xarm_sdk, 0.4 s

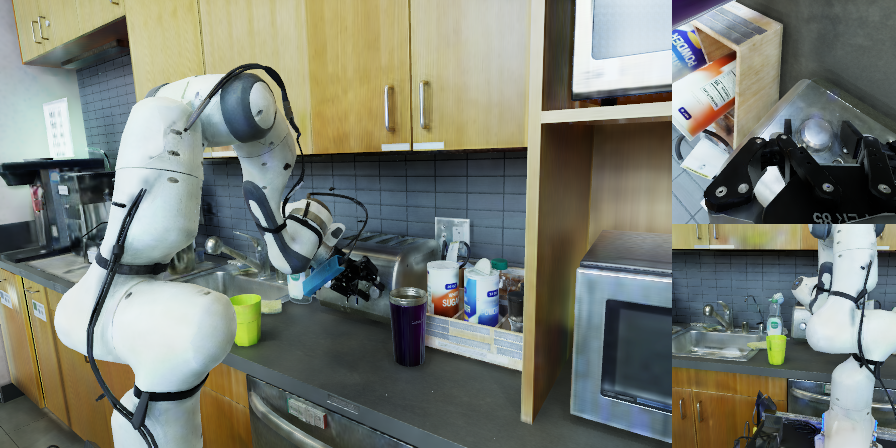R 649 93 105, 58 -46 -67, -7 79 -61, 54. Camera -253 -549 488, 75 63 -17, 64 -77 -5
arm.set_servo_cartesian([648.8, 92.8, 105.1, -137.8, 25.1, -153.5])
arm.set_gripper_position(531)

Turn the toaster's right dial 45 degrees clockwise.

arm.set_servo_cartesian([647.6, 92.9, 105.6, -137.6, 25.0, -153.6])
arm.set_gripper_position(490)
